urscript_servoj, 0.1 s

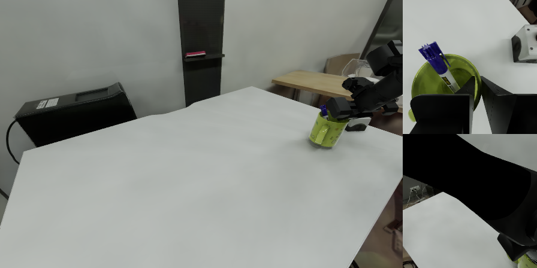R joints -34 124 85 -20 -3 -4, 437 -284 101, 46 -26 -85, -49 -87 0, 5. Camera 286 378 381, 69 -45 -56, -55 -83 -2
servoj([-0.5915, 2.1617, 1.4866, -0.3451, -0.0444, -0.0723])
rq_move(239)

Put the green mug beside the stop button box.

servoj([-0.6581, 2.1847, 1.5207, -0.3563, -0.0641, -0.1040])
rq_move(255)
